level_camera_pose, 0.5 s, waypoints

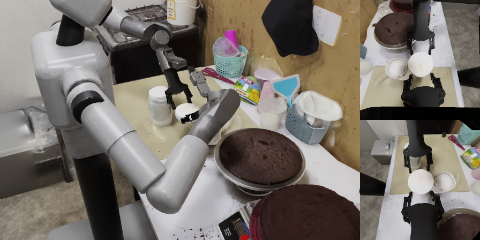R 47 752 977, -28 71 65, 92 0 39, 62. L 6 750 1063, 33 71 -62, -88 0 -47, 61. Camera 930, 0 61 79, 100 0 0
R512688494472571565592500539062 L502687516533571438412500453061

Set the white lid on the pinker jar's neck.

R512687496471569566591500541061 L503686516533570437411500454059
